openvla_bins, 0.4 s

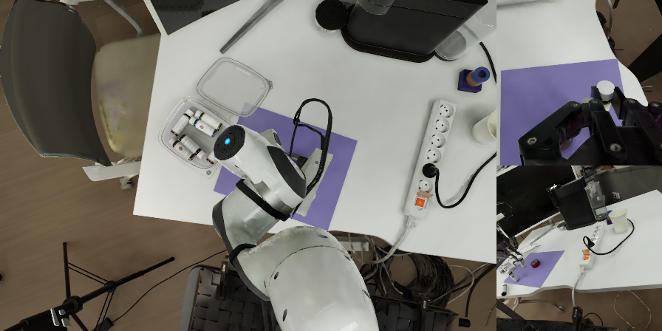R 139 66 1017, 51 31 80, -44 90 -7, 21. Camera 1159, -1 -10 -99

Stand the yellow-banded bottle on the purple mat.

148 141 147 102 174 119 0
